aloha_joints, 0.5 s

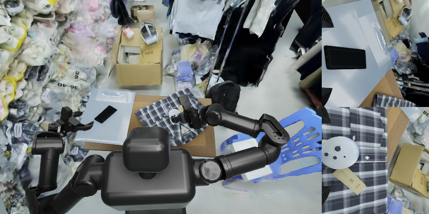R joints 79 -103 -78 -140 -124 36 -48, 386 -172 119, 53 25 -81, 42 -91 0, 94. L joints 27 44 43 -132 27 52 -54, 389 372 108, 62 -51 -59, -63 -77 -1, 94. Camera -132 -41 1132, 49 -2 -87, -4 -100 0
[0.475, 0.762, 0.746, -2.306, 0.467, 0.903, -0.951, 1.00, 1.383, -1.796, -1.355, -2.451, -2.172, 0.625, -0.838, 1.00]

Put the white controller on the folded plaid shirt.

[0.475, 0.762, 0.746, -2.306, 0.467, 0.903, -0.951, 1.00, 1.334, -1.698, -1.395, -2.515, -2.190, 0.661, -0.820, 1.00]
